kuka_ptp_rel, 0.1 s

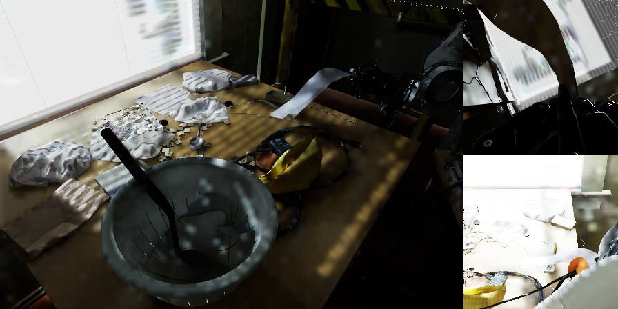R joints -91 56 12 -112 96 88 -58, 366 -480 115, 98 -1 21, -20 -34 92, 3. Camera 480 483 521, 19 -74 -64, -97 -26 1

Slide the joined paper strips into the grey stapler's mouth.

PTP_REL {A1 -0.11, A2 -0.24, A3 -0.49, A4 -0.33, A5 -0.76, A6 0.05, A7 -0.89}
GRIP(0.0)
